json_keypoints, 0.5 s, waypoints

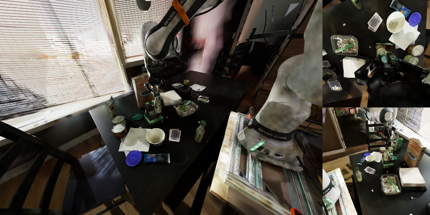R 556 90 247, -3 -1 -100, 43 90 -2, 27. Camera 193 497 541, 50 -63 -59, -80 -60 -4
{"arm": {"points": [559.5, 91.0, 366.7, 545.6, 69.0, 247.2, 565.7, 111.0, 246.2]}}

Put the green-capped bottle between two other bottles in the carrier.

{"arm": {"points": [561.8, 90.6, 345.8, 556.3, 81.7, 225.8, 565.1, 99.8, 225.8]}}
